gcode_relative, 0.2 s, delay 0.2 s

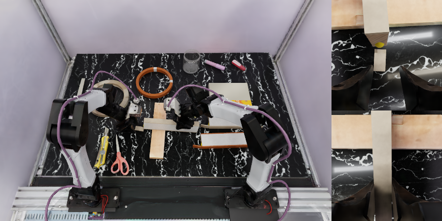R 300 -25 54, 2 70 -72, 100 -4 -1, 22. L 300 164 36, -12 -75 -65, -99 10 6, 46. Camera -174 7 949, 52 2 -85, 1 -100 -2

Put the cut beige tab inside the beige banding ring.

T1 G91 G1 X0.0 Y0.0 Z0.0 A0.0 B0.0 C0.0 S0.0
T2 G91 G1 X-0.6 Y-0.3 Z-0.2 A0.3 B-0.2 C0.1 S45.3
